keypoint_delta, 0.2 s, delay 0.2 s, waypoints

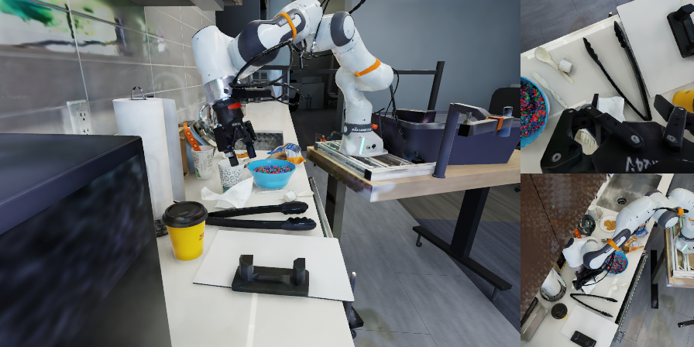R -39 224 703, 31 93 -20, -48 -3 -88, 88. Camera 380, 0 34 94, 100 -1 0

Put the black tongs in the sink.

R515533452449510534485515528
